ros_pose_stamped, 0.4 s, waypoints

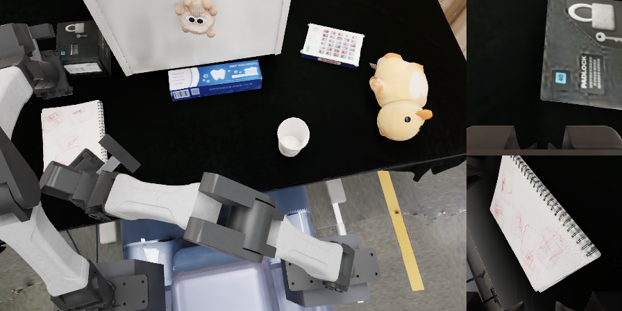R 238 313 54, 52 48 -71, -51 -50 -71, 39. L 483 326 40, 53 4 -85, 9 -100 1, 13. Camera 3 -48 830, 32 -2 -95, -11 -99 -2
right_pose: {position: {x: 0.2382, y: 0.3128, z: 0.0542}, orientation: {x: -0.850, y: 0.362, z: -0.156, w: 0.349}}
right_gripper: {position: 0.0394}
left_pose: {position: {x: 0.4828, y: 0.3257, z: 0.0401}, orientation: {x: -0.960, y: -0.045, z: -0.276, w: 0.007}}
left_gripper: {position: 0.0127}

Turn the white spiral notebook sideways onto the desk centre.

right_pose: {position: {x: 0.2410, y: 0.3120, z: 0.0377}, orientation: {x: -0.851, y: 0.361, z: -0.155, w: 0.347}}
right_gripper: {position: 0.0392}
left_pose: {position: {x: 0.4789, y: 0.3240, z: 0.0246}, orientation: {x: -0.961, y: -0.045, z: -0.272, w: 0.008}}
left_gripper: {position: 0.0118}
